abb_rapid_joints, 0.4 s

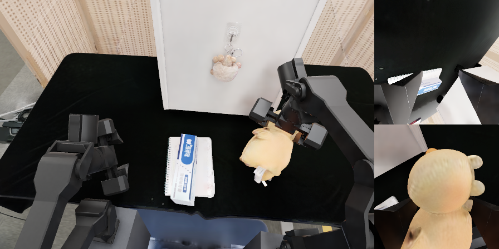R joints 13 84 74 -64 7 36, 303 -197 160, 29 -5 -95, -38 -92 -7, 73. L joints 5 31 34 -57 11 -109, 178 231 131, 60 -14 -79, 77 39 51, 61. Camera -123 -3 719, 59 10 -80, 16 -99 0
T_ROB_R: MoveAbsJ [13.4,83.8,73.7,-64.0,6.8,35.8], vmax, fine, tool0;
T_ROB_R: g_MoveTo 73.3;
T_ROB_L: MoveAbsJ [5.0,30.7,34.4,-57.1,11.1,-109.1], vmax, fine, tool0;
T_ROB_L: g_MoveTo 61.0;

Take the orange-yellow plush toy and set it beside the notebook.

T_ROB_R: MoveAbsJ [36.6,85.6,76.4,-68.3,5.8,74.0], vmax, fine, tool0;
T_ROB_R: g_MoveTo 68.7;
T_ROB_L: MoveAbsJ [5.1,31.6,34.5,-57.3,11.1,-109.2], vmax, fine, tool0;
T_ROB_L: g_MoveTo 60.8;
